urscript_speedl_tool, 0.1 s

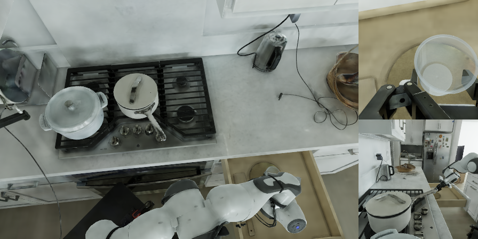R 458 1156 273, 11 71 70, 99 0 -15, 62. Camera 1050, 0 89 46, 100 0 0

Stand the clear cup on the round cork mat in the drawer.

speedl(in_tool([0.000, 0.000, 0.000, 0.00, 0.00, 0.00]), a=5)
rq_move(76)
